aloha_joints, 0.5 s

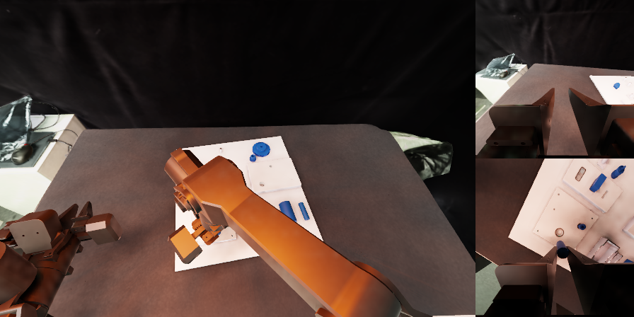R joints 41 116 97 -65 0 0, 309 21 82, 8 7 -99, 66 -75 0, 12. L joints 10 63 19 26 -1 0, 340 313 138, 93 18 -31, 19 -98 0, 23. Camera 164 -24 556, 59 -2 -81, -2 -100 1
[0.176, 1.099, 0.326, 0.460, -0.009, 0.004, 0.27, 0.719, 2.024, 1.699, -1.141, -0.004, 0.002, 0.14]

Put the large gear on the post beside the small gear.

[0.176, 1.099, 0.326, 0.460, -0.009, 0.004, 0.27, 0.719, 2.044, 1.661, -1.086, -0.002, 0.001, 0.07]
